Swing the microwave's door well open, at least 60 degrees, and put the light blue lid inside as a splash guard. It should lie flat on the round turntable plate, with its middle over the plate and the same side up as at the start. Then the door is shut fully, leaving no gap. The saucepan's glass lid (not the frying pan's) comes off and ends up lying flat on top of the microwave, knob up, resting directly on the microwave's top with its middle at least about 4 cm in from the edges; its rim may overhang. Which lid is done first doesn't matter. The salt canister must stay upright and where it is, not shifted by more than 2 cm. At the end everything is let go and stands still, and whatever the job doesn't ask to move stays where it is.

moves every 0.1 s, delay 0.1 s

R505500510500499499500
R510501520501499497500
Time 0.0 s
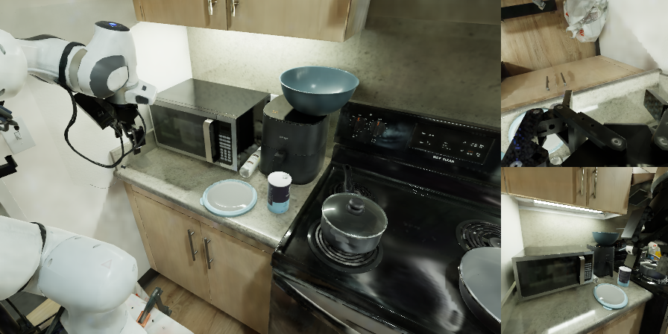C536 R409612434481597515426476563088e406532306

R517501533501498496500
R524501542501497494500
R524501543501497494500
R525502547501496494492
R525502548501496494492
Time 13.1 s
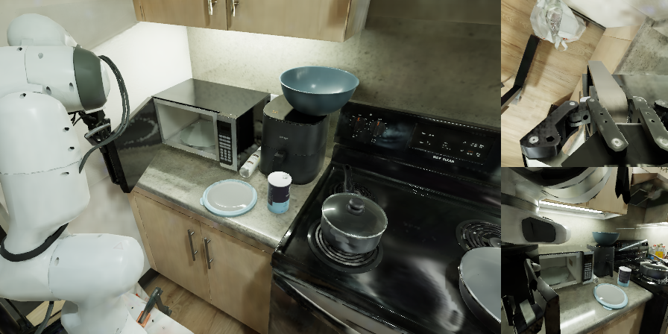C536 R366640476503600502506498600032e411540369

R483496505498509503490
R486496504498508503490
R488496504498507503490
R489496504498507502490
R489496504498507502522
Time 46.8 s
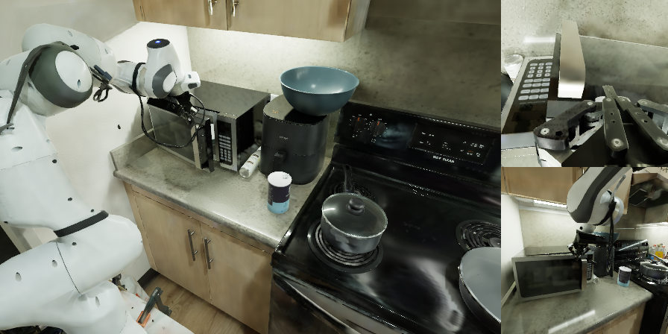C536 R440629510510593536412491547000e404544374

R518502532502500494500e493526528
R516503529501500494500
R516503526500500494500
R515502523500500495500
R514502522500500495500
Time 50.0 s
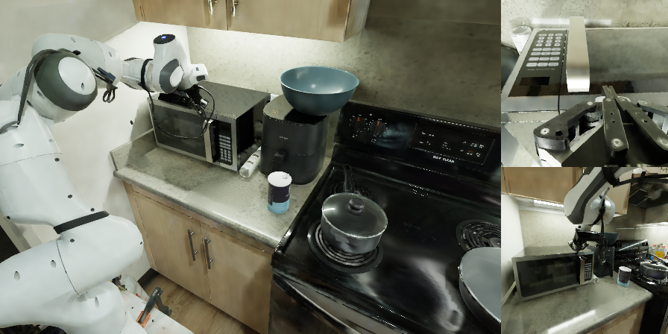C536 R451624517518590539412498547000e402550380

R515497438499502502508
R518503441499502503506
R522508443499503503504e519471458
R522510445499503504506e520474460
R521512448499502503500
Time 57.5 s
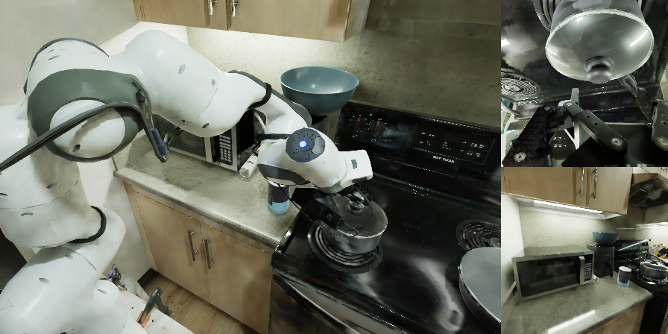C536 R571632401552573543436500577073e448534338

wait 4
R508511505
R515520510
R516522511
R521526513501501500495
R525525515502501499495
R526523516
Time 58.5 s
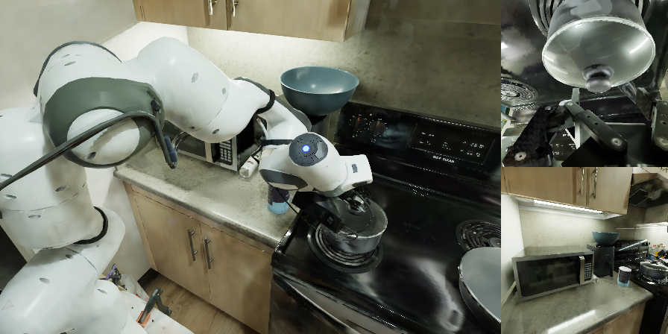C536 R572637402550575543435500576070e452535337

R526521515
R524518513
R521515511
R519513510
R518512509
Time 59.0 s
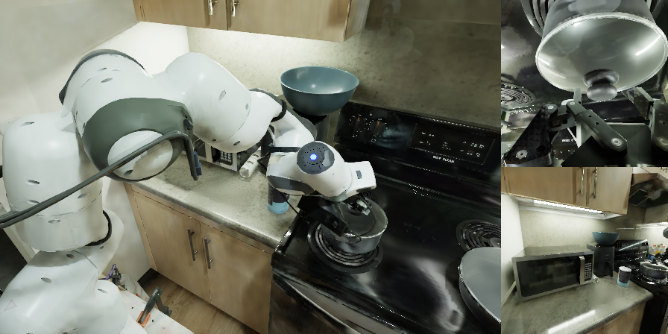C536 R577643405550574544435499576068e460539337

R518512509
R517512509
R517512508
R515510507
R513508505
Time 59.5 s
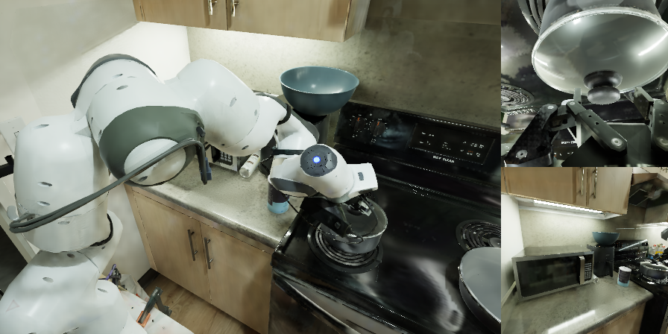C536 R578645407550574544434499575068e463541338

R512507504
R511506504
R511505504500502498460
R511505504500502498460
R509506504500502499460
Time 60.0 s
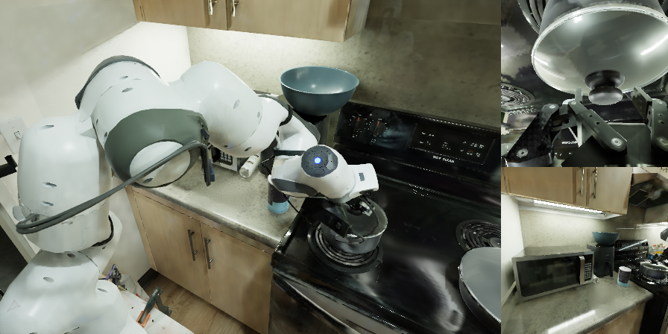C536 R580646407551574544435499576061e464542338

R506505503500501499460
R504503501500500500460
R502501499500500500460
R500501498500500500460
R499501498500500500460
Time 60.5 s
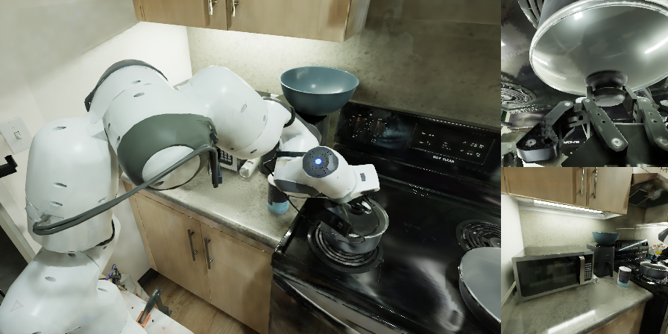C536 R582647409552573544436500577040e466543339

R499501498
R499501498
R499501498
R499501498
R499501498
R499501498
R499501498
R498501498
R498501498
R498501499
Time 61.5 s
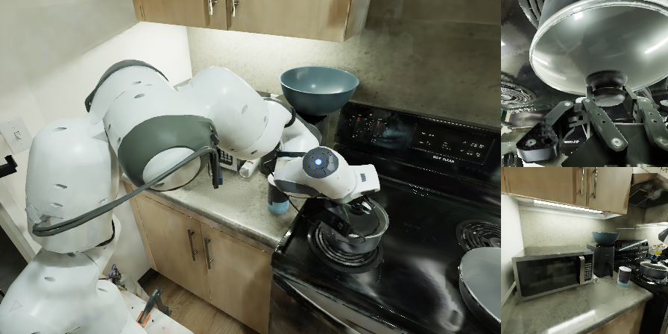C536 R582647409552573544436500577040e467544339

R498501499
R498501499
R498501499
R498501499
R498501499
R498501499
R498501499
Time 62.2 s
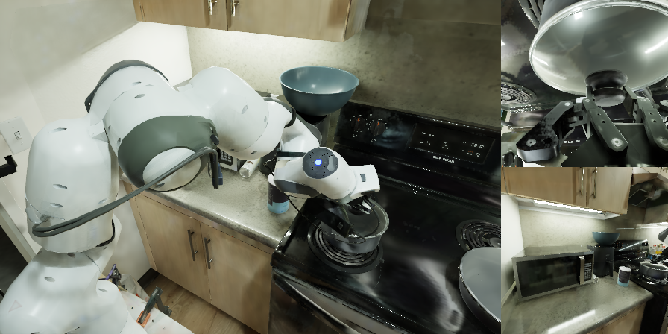C536 R582647408552573544436500577040e467544338

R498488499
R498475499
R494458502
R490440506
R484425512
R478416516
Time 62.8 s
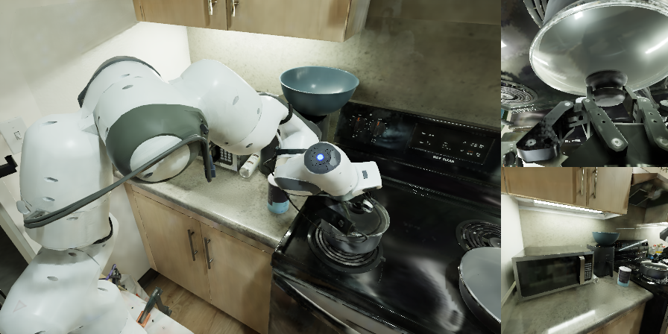C536 R582642408552574543436500577039e462541340

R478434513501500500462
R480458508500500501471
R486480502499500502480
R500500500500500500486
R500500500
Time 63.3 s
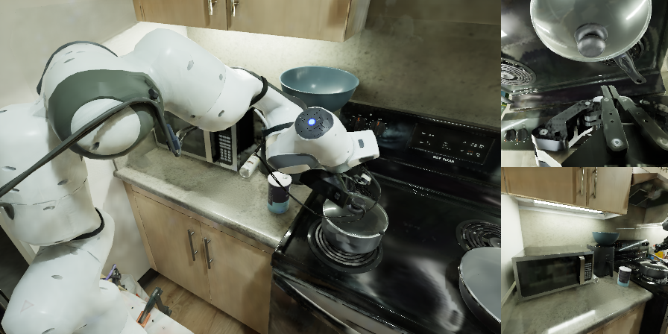C536 R577625410553572544436501577002e450535341

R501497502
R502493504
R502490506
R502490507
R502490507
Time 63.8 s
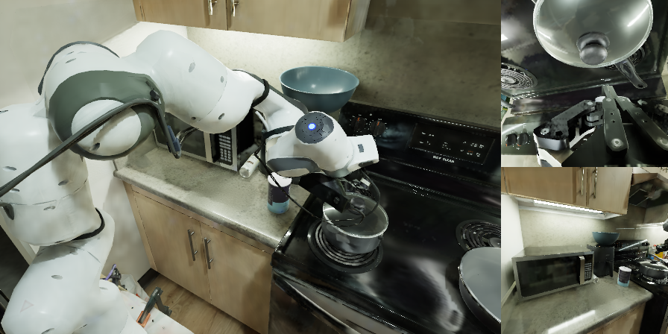C536 R577627409553573543436500577000e450535341

R503497505501500499540
R503504502501499499540
R504512500501499499540
R505518497500499499540
R506522496500500500540
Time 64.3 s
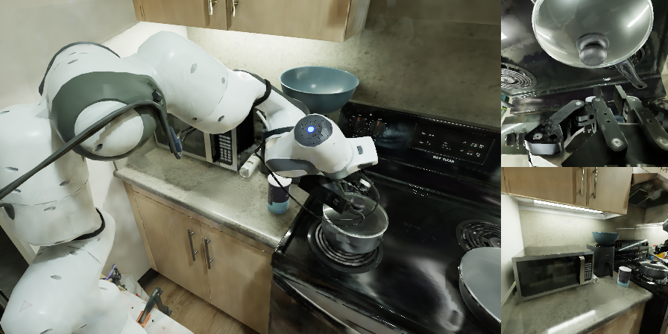C536 R577629409553572544436500577025e451535341

R506523497500500500539
R507522499501500500529
R508520501501499500521
R510517505501499500512
R513514508
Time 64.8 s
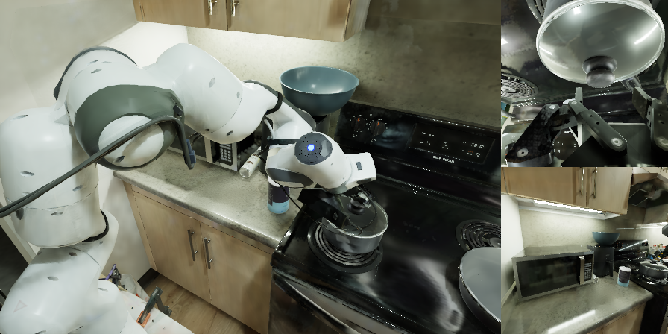C536 R577638406552573543436501577067e456538340

R513508509
R514506511
R514504511
R514503511
R512501510
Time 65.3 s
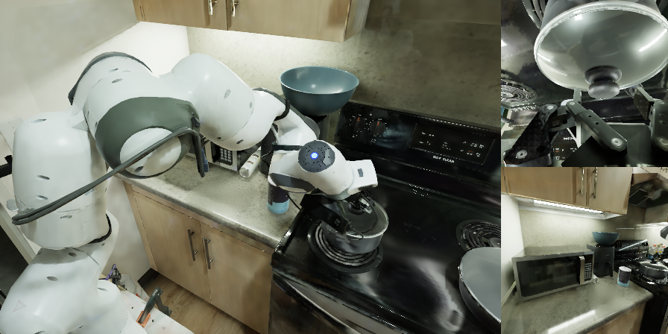C536 R579643407552574543436500577068e461540340

R512502511
R511502512
R512503513
R512503512
R511502511
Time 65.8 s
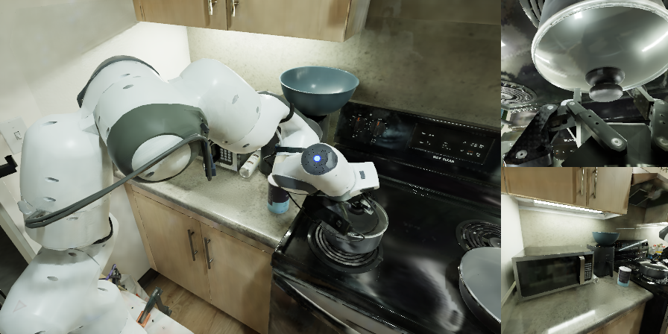C536 R581645408552573544436499577068e464542340

R510500509
R509498507
R508497507
R507497506500499498460
R506498505500500498460
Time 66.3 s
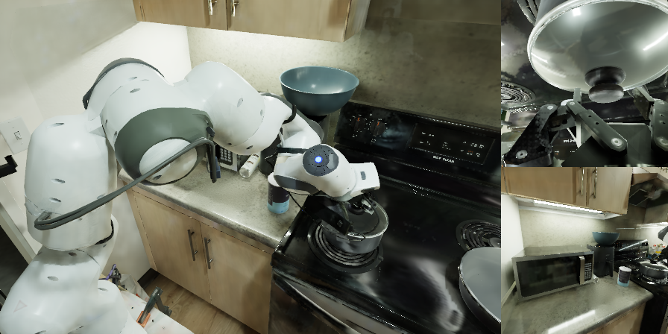C536 R582645410552573544436499577067e465543340

R504500503500500499460
R502501502500500500460
R501500501500500500460
R500500501500500500460
R500500501500500500460
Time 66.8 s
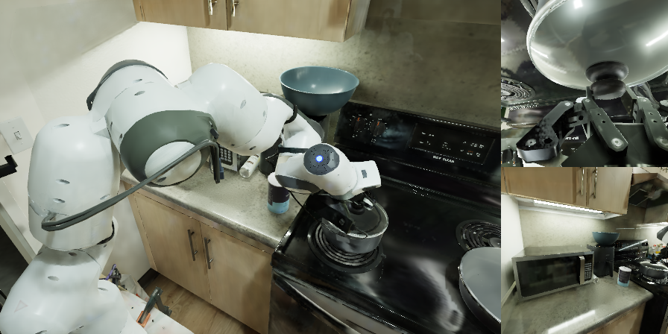C536 R584645410553572544436500577040e466544341

R500500501500500500460
hold
hold
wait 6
R499500500500500500516
R499500500500500500516
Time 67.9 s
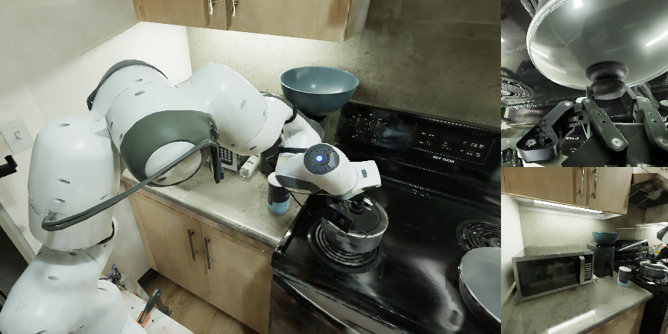C536 R584645411553572544436501577040e466544341

R499500500500500500516
R500500500500500500511
R500499498
R500499497
R500499497
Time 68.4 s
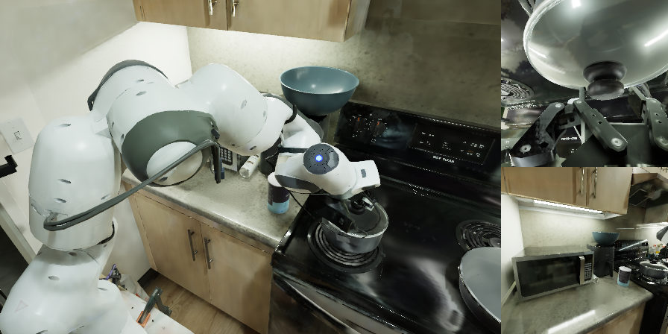C536 R584645411553572544435501576056e466544341

R500499497
R500499498
R500499498
R500499498
hold
R498502497500500501500
R497504496
R495506495500500502500
R494508495
R493508497
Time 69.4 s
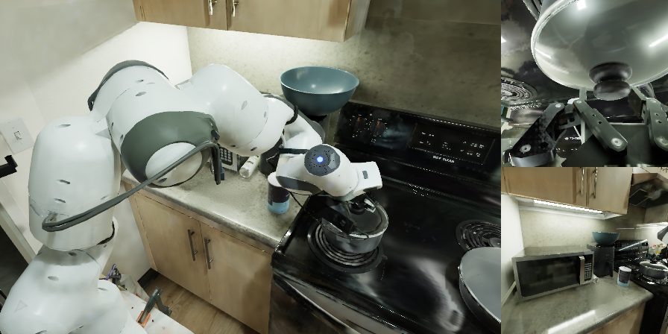C536 R584645409554572544436501577056e466544341

R493507500
R494505501
R494504502
R494504502500499502460
R494504502500499502460
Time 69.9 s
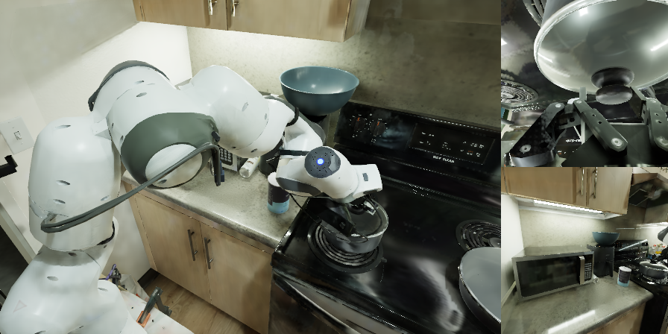C536 R584646408553573543437500577056e467544340

R495503502500499501460
R496502500500500501460
R497502500500500501460
R497502500500500501460
R497502500500500501460
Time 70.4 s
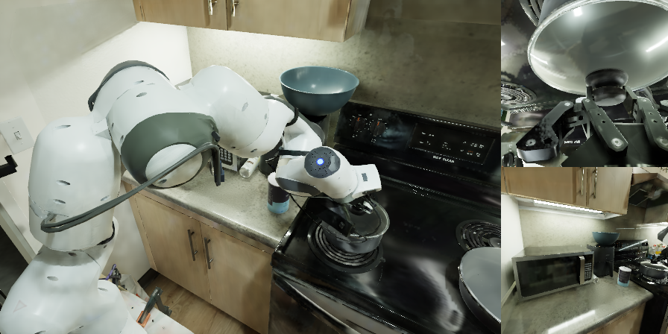C536 R583647409552573544436500577040e467544340

R497501500
R497501500
R497501500
R497501500
R497502500
R497501500
R497501500
R497501500
R498501500
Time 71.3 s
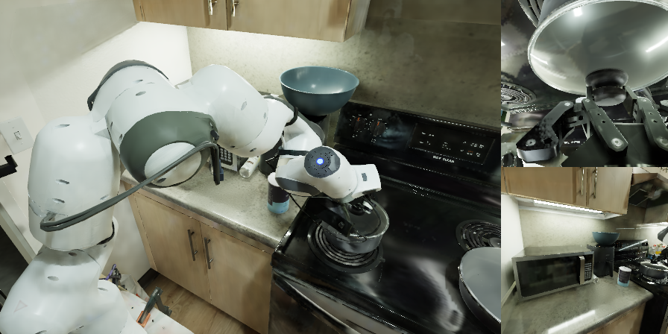C536 R583647409552573544436500577040e466544341

hold
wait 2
R500495500
R500488500
R500477500
R501467500
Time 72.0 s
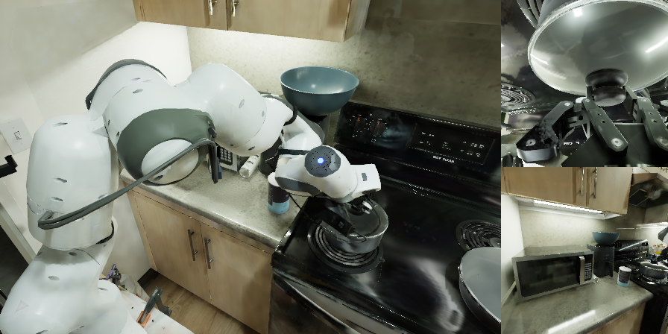C536 R582647409551574544436499577040e465543341

R498454502
R496441505499500496490
R492431509499500495490
R487425511499500494490
R491440508499500494490
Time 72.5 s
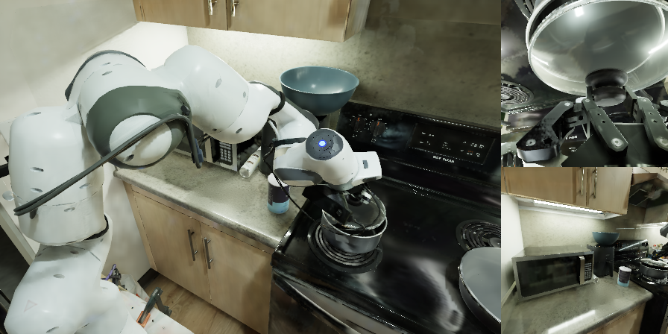C536 R579636411549575544436496577040e457539342

R496457503499500495490
R502473499498499495490
R507482498498499495490
R510484499498499495490
R511482502498499494490
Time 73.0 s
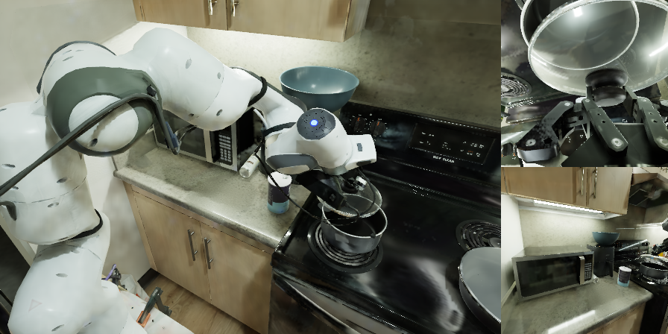C536 R574628411549575544437495577040e449535342

R511482503499500494490
R510484503500500495490
R507489503500500497490
R505495502
R503500501
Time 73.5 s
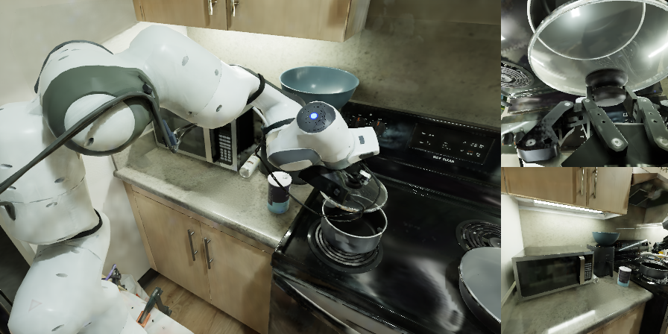C536 R577623412551574544436499577040e448534342

R502502500
R501503500
R501503500
R501503500
R501503500
R501503500
R501502500
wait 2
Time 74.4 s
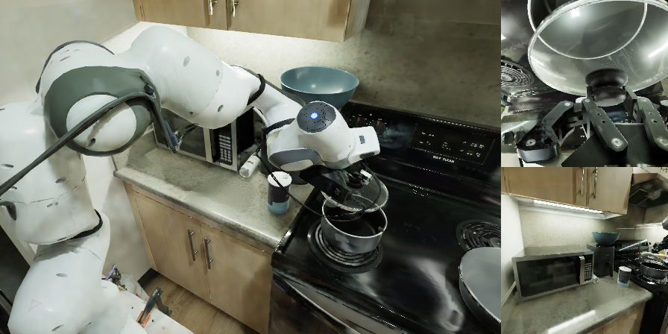C536 R577623412552574543436500577040e449535342

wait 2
R489495509500499500490
R478491517500497500490
R466487525501496500490
R457483528501495500490
R453482525500495500490
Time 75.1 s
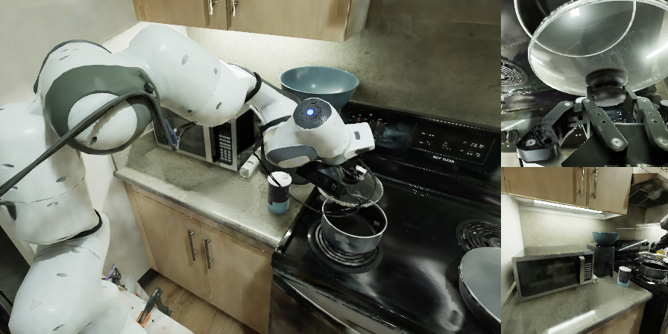C536 R574622417551573545434499575040e447534342

R451482522500495500490
R450483519499495500490
R451485517499495501490
R450486517499495501490
R450486518499495502490
